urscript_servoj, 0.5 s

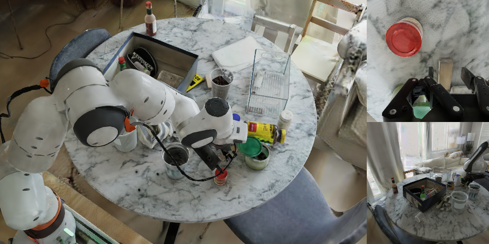R joints -35 30 4 -119 4 160 -16, 543 -324 38, 18 -5 -98, 35 94 2, 51. Camera -144 -608 1266, 48 32 -82, 56 -83 0
servoj([-0.6113, 0.5151, 0.0633, -2.0797, 0.0674, 2.7910, -0.2746])
rq_move(102)

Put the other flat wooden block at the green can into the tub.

servoj([-0.6099, 0.5733, 0.0655, -2.0616, 0.0681, 2.8306, -0.2761])
